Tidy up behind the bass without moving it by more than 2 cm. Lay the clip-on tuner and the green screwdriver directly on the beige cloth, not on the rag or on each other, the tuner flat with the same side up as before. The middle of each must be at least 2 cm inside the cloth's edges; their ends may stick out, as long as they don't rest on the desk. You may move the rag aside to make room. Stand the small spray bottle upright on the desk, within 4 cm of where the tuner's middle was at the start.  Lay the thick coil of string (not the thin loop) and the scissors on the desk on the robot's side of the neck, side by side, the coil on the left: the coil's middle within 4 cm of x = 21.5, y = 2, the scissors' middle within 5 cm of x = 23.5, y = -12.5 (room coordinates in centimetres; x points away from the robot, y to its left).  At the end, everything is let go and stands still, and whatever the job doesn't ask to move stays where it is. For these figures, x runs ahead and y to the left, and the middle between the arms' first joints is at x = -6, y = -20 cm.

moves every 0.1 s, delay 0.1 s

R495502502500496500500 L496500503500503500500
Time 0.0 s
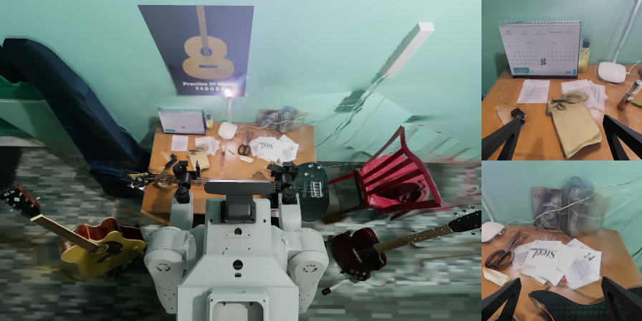C569 R563819370499536593600499501089e560810211 L438820370500536593600500500089e444810211

R489505503500492500500 L494499507500506500500
R487505504500487500500 L489500509500508501500
R487507504499485500500 L487499511501510501500
R489505506500484499500 L489497511501511500500
R489505506500484499500 L489498510501511501500
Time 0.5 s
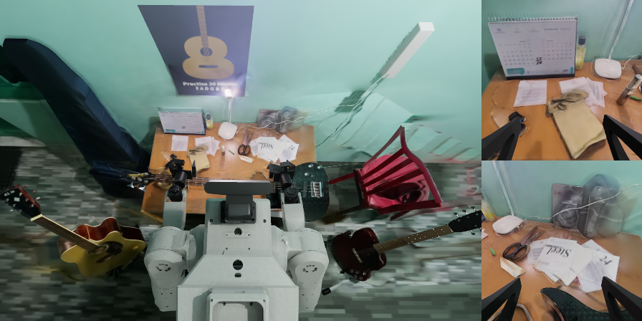C569 R558821370484537592598499517089e567810211 L435822372510538592600499490089e437810214

R489506505500484499500 L490498510501512501500
R490506504500485500500 L490498509501512501500
R491507503500484500500 L489498508499511502500
R491507503500484499500 L490498507497510502500
R491507503500484499495 L492498506495510503500
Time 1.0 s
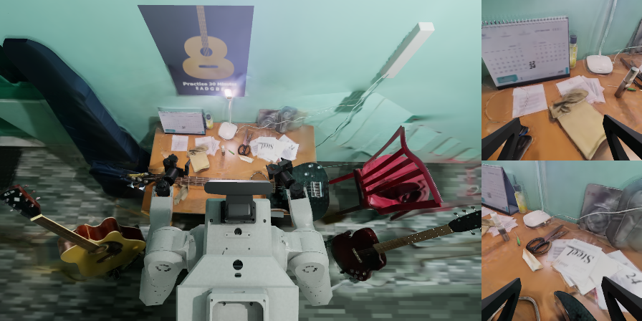C569 R552824371459536584589499545089e583809218 L429822376527538589596499471089e420809219

R491506503500484500495 L491499505494509503500
R492507502500483500492 L492499505494509504493
R493508502500483499495 L491500504494509504493
R495507503498485497493 L492500504494509504493
R495506503496486495500 L492501504494509504500
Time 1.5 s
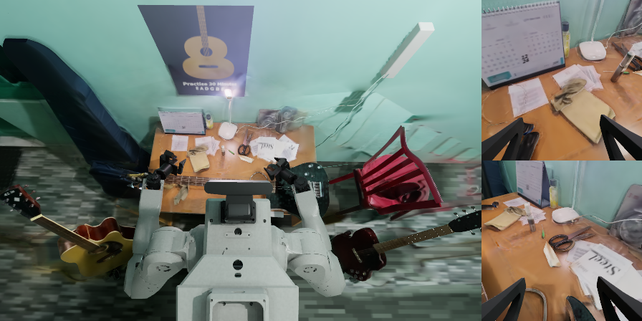C569 R546828371434537565570499572078e599806228 L424823378539550578590499456081e403805227

R495504502495487494494 L493501503493509505495
R496504503495488492500 L492502503493509505500
R497505503495488491495 L494502503493509505495
R497505502495488491500 L493503502493508506500
R498504503496489491494 L493502502493508506500
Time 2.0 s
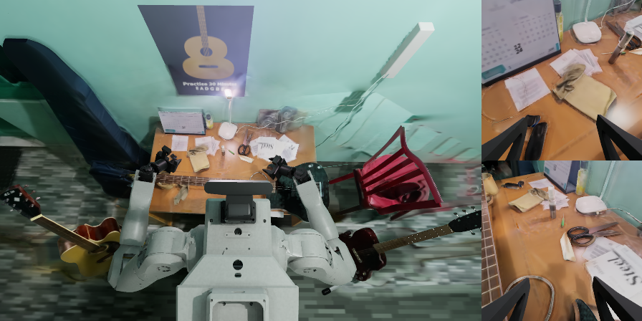C569 R542831370425550544550500586069e611803241 L419825379545562565583499444074e389799235

R498504503496489490500 L492502502493508506500
R497504503496489489495 L491503502493507507494
R498503504496489488500 L491503502493507508494
R498502505497489488494 L492504501493508508494e470475521
R498502505497489488500 L491504502493508508500e470473522
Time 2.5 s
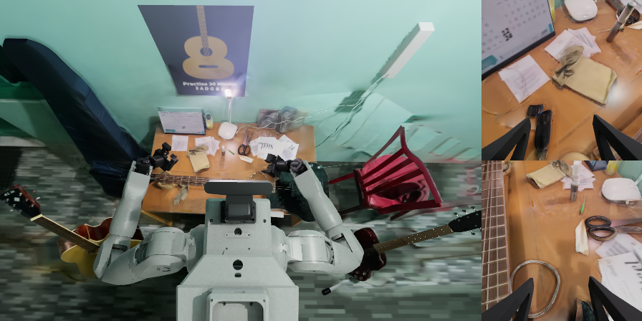C569 R539834369429566523531500595060e619798256 L416828379545574550575499434066e376791244

R498503505497489487494 L487504502492506510494
R498503505498489486500 L486504503491505511495
R498502506499488486494 L486506502490503512492
R498502506500488486500 L484507502489501513494
R498503506500489485494 L484508503489501513491
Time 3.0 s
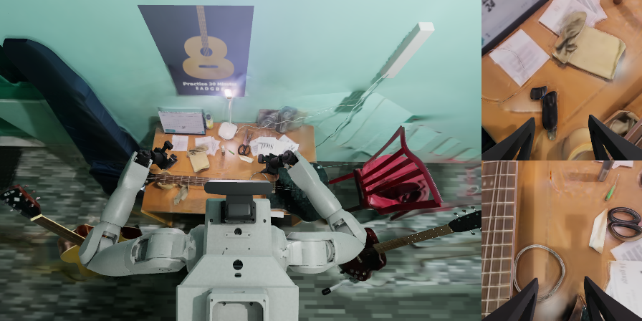C569 R536838367443582504508500600049e623793272 L410833378535588532570499428056e366780255

R498503506501489485500 L487509504489501512494e487480531
R498504506502489486493 L491504506494500508500
R498504507502489486495 L494498506498500504500
R498506506502489486492 L496498504499501503500
R497506506503489486495 L498503499497501503500
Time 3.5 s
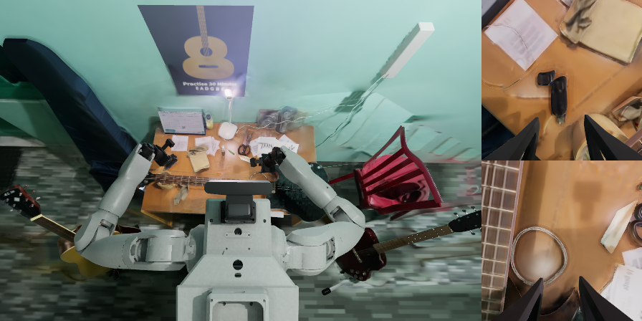C569 R536842367465594496488500599039e623790285 L406836380522595521570500428048e362775265

R496506506504488487500 L499506498496501503500
R494508504504488488500 L498503502497500504500
R494512504502493494500 L493499505498500505500e478455526
R494516503 L490499507498500506500e481456528
R496516502 L490501507497500507500e485458530
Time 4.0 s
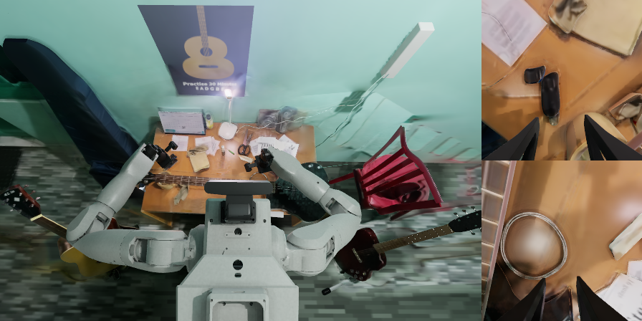C569 R535847367487599496470500595034e620788295 L407841378520597514568497427048e357766271

R497514500e498501502 L491505505496499507500e488459533
R498508500e500498503 L493509504497499506500e492468528
R499503499 L492511505498499505500e495476523
R500499503 L490511505498499504500e497482519
R500498504 L491509506499499503500e498487515
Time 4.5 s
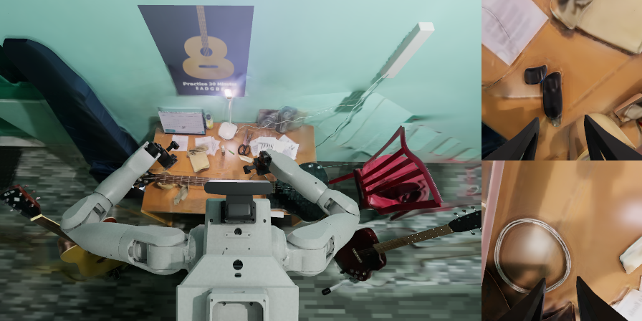C569 R533853366487599494469501595034e618789295 L407844378514598510568497427048e355757280

R499498503 L494504507e499491510
R499499503 L498500507
R499499502 L500500506
L502506501
L502507500
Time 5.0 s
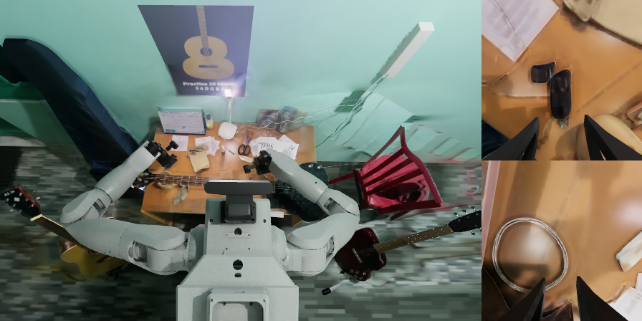C569 R533853367487599495469501595034e618789295 L404847380512599510570499428048e354754283

L502505499
L503503498e499497502
L504502498
L502500499
L501498502
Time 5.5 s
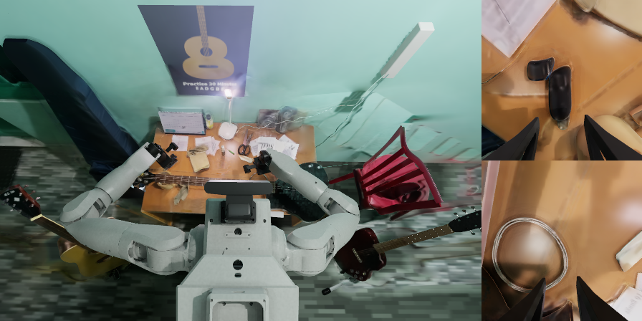C569 R533853367487599495469501595034e618788295 L403849379511599509570498428048e354754284

hold
L501502498
hold
hold
hold
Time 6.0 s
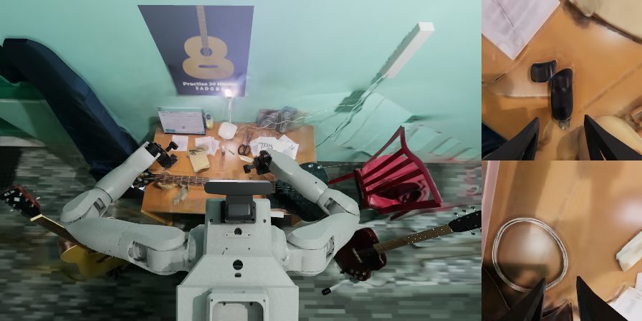C569 R533853367487599495469501595034e618789295 L403849380511599510570499428048e354754284

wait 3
R499506502 L501506501
R498511504500499499500 L503512502
R498516503 L504517502
R494516502 L507520501
R495515499 L506519501
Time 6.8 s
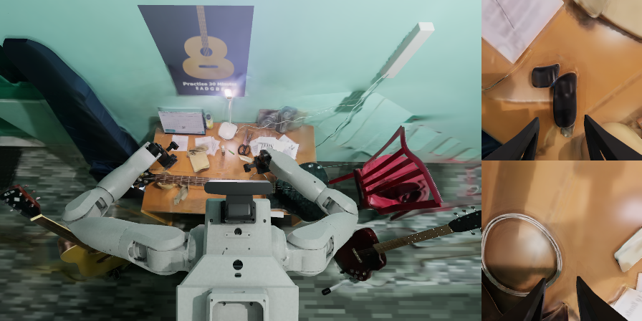C569 R534856369487599495470501596034e617789296 L403851381511599510570499428048e355756285

R497513497 L504517501
R498510497 L502515499e503501507
R498509496 L502513499e502499507
R498508496 L502508500
R500500500 L500500500500500500500
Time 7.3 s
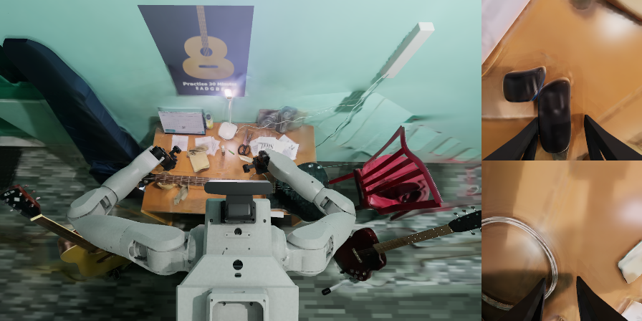C569 R533860370487599496470500595034e615791296 L405861379512599508569498428048e357758287

R500500500 L500500500
L500501498
R499502498
R500501498
R499501498
R498501496500502500500
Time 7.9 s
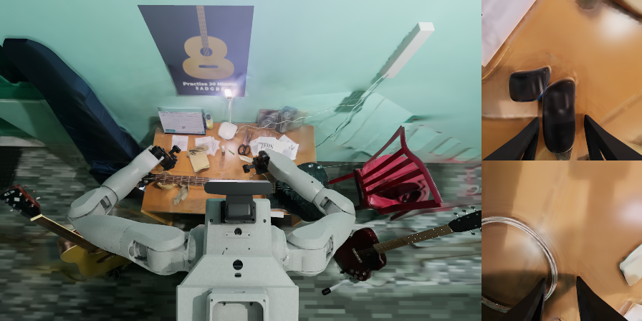C569 R533861370487599496470500595034e615791296 L405861380511599509570498428048e357759287

R497501494500503500500
R497500494500503500500
R497501494500503501500
R498502496 L501500501501501500500
R500503498 L501499502
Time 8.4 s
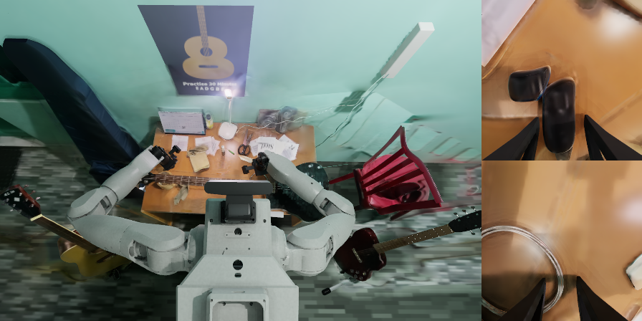C569 R532861368487599496473501596034e615792295 L405861380511599508570498428048e357759287

R500503498 L501498503502501500500e498492505
R500503498 L501498503e498491505
R499502499500500500466 L501496505502501500460
R499502499500500500466 L498496505502500500460
R499502500500500500481 L499499501501500500467
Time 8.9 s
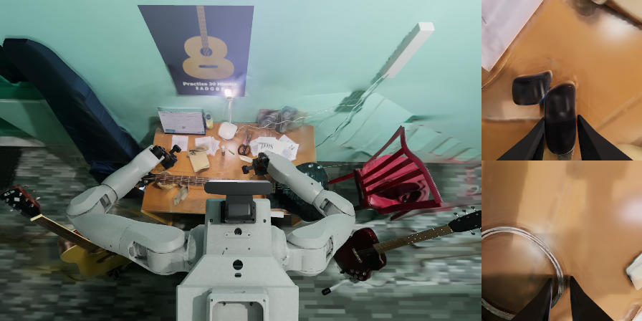C569 R532861368486599496474500597013e615792294 L405860381511599510569500427031e357757289

R500502499500500500495 L499500501500500500471
L500499501500500500471
L499499501500500500471
R495494503 L501488501
R491488506500499500496 L504475503
R485486510500496500496 L510466504501506500490
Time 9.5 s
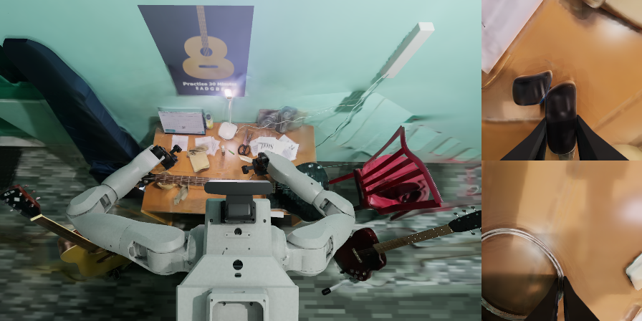C569 R531861368487599496474501597005e614792295 L407859380511599509568499427030e357756289

R482486515501494500496 L509461508501512500490
R488489514501496500496 L504471508501510501490
R487491513500496500496 L502483507502504500490
R485492514499494500496 L502493503501502500490
R482491516500493500496 L500500497
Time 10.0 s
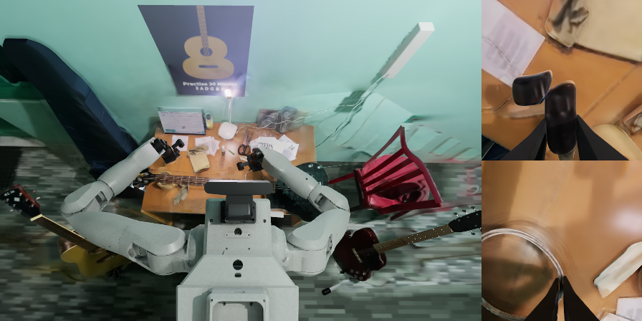C569 R524858373487599495467501594005e609792301 L411845384513599510559500419030e355751291

R478486518501492501496 L498500499e498493504
R478482514500491500496 Le498492504
R480481511500490500496 L499495504
R484476509500490500496 L498494507
R488474507500491500496e498485520
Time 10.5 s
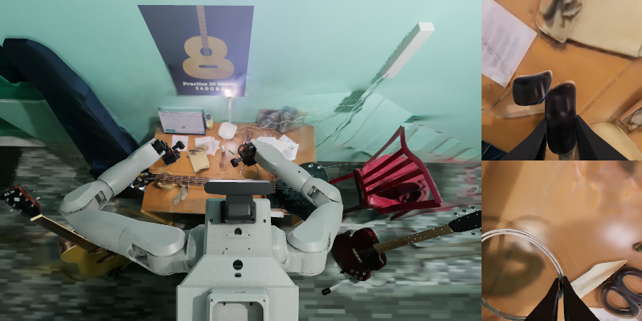C569 R515852379488599493453501588005e602791310 L411846383513599508558499419030e355749291

R492478505501493500496e502485518 L500504496
R496479505501495500496 L500503496
R498482504501496500496
R500485502500496500496
R500487500500497500496e506488510 Le499493504
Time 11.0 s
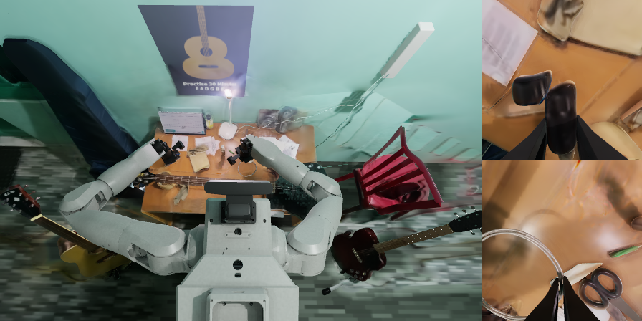C569 R510845380488599492444500583005e601786317 L411846382513599508558499418030e355749292

R501488500500498500496e506486511 Le499492504
R502486504501498499496 L500497502
R501486505500498499496 L500496504
R499487503500498500496
R499491501 L500503497
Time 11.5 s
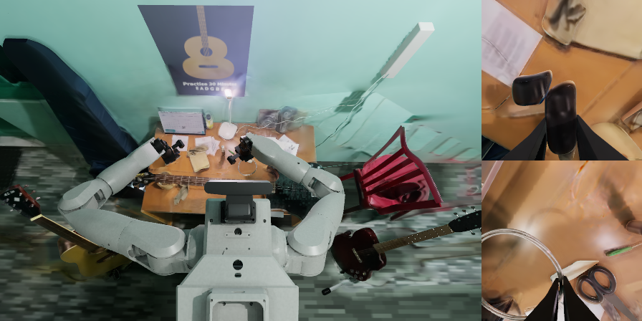C569 R510841381489599492441500581005e602783320 L411845383513599509558500419030e355747293

R500495499e505491506 L500503497
R501496499e505491506
R502494503
R503494504
R503496502
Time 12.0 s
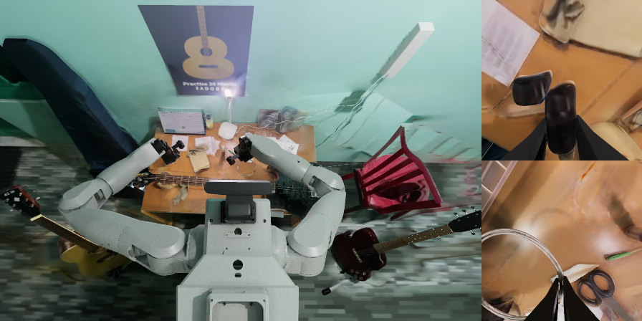C569 R509840379489599490439501580005e603780321 L411846383513599508558499418030e355747293

R502497500
R501499500
hold
hold
hold
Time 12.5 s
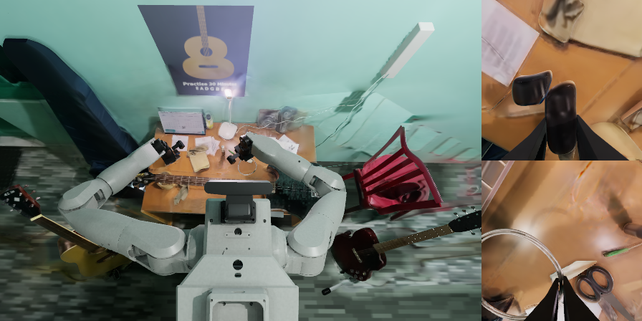C569 R510839380489599491440500580005e603780322 L411846382513599508558499418030e355747293

hold
R494493496 L509498501500504500490
R488487493 L518496502500508500490
R480480489 L527495503500513500490
R476478486e494489514 L532494504501516499490
R471478483e493487516 L536496504501517499490
R472478484 L534497503500517499490
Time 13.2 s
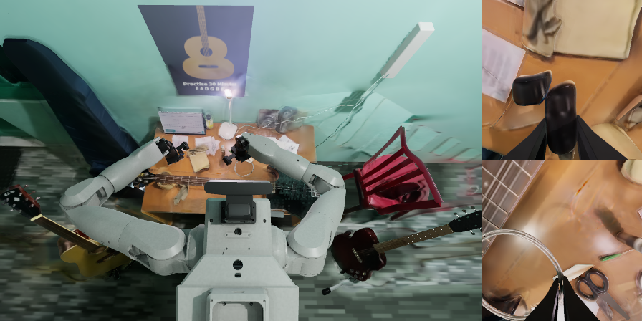C569 R505833377490599491441501581005e602778324 L416845382513599507545500411030e356746296

R473482483 L531498503500517499490
R473487479 L530498502500517499490
R473493475e489493512 L529499502500517500490
R473499472e489493512 L529500502500517500490
R475499476 L531500502501517500490
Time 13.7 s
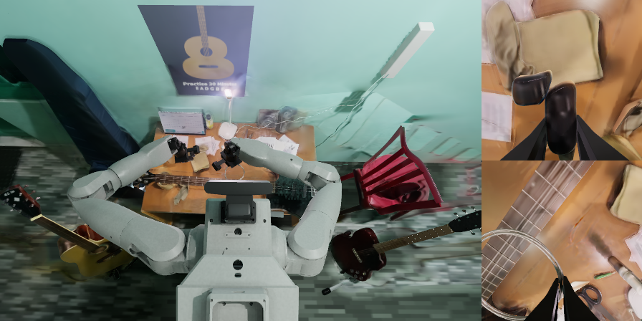C569 R491827365490599490441502580005e597776329 L431845382515599501514499401030e360747304

R474499478 L531501502501517500490e514513513
R473503475 L529508500500516500490e515518511
R473505472e482503505 L529516498500515499490
R472505471500495501496e481502507 L523527490498512500490
R473504473500492500496 L517527492498509500490
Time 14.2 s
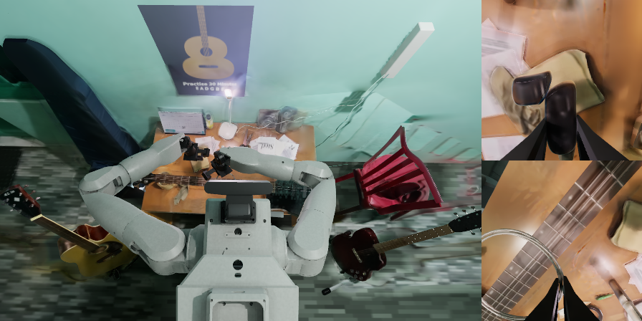C569 R480828353490599491440501580005e590777332 L445847384516599500486502401030e366752311

R472502476500490501496 L511521498499505500490
R471502476501488501496 L508516499e509518499
R472504476501486501496 L506513498e506517496
R473505474500485500496 L505514494
R472504477500485500496e472495510 L503512492
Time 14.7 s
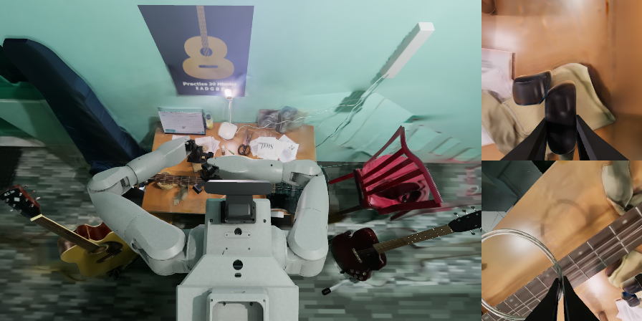C569 R468830342490599490427500569005e580778334 L448854384515599499480502402030e370758312

R472504478500485500496e471494511 L503506496
R471503480500484501496 L503502499
R471503479500484501496 L503501500
R472507479500485501496 L503501500
R473511479500485501496 L503501500
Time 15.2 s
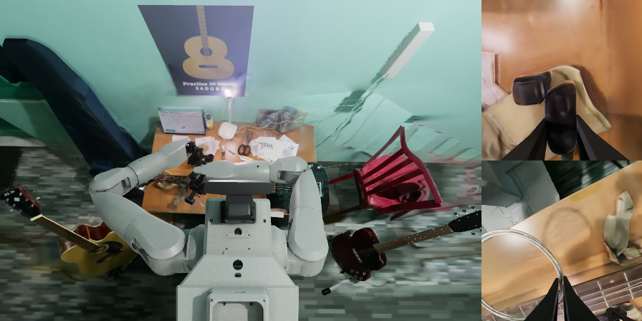C569 R454833330494599487411501545005e566777338 L448857382515599497480500402030e371759312

R475516484500485500496 L503500500
R476521487500486500496
R479526492500487501496
R481529494500487501496e480518485
R486531497500490500496e483522481
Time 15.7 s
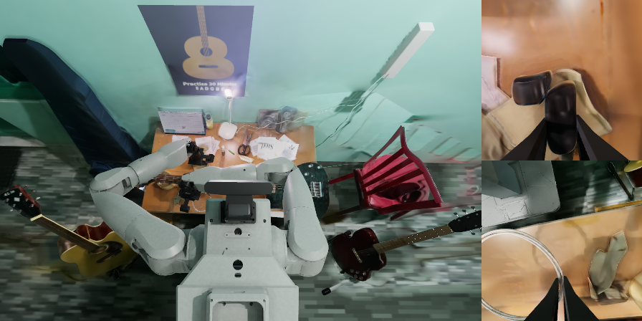C569 R444841324497599486403500523005e554778338 L449857382515599497480500402030e371759312

R490530494499493500496 Le500504497
R492521495499495500496 Le500504497
R493516501e493515485 L500502498
R493513501e494518482 L499502498
R495515496
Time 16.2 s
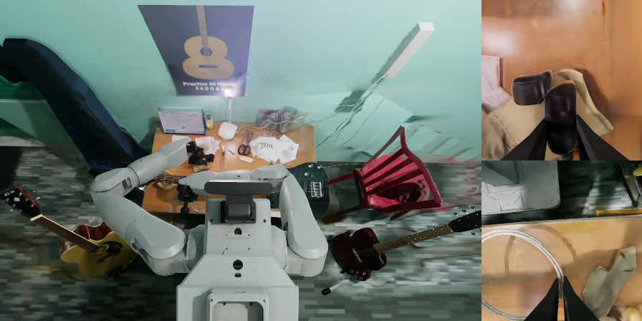C569 R440853325499599488401500511005e548785331 L449857382515599498480501402030e371760312

R499513493
R497509497
R497507499e498511488
R497508500e497513486
R498508496
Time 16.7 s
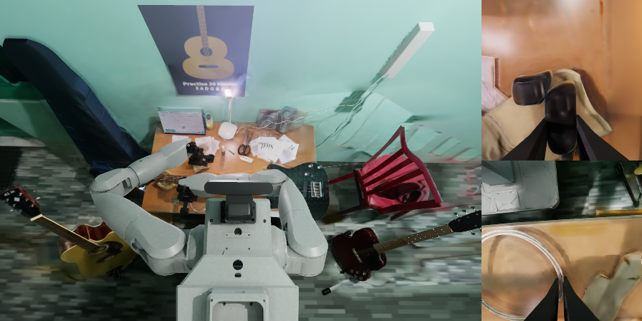C569 R438858325499599487401500511005e546790327 L449857381515599497480500402030e371760312

R499509495
R498507498
R498504499
R498502499e499506493
R498501499e499506493
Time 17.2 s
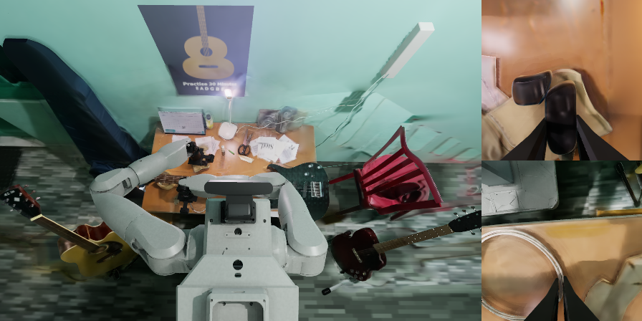C569 R438860326499599487401500511005e546792324 L449857382515599497480500402030e371760312

R499502496
R500501497
hold
hold
R499500499499500500518 L500500500500500500518
R499500499500500500518 L500500500500500500518
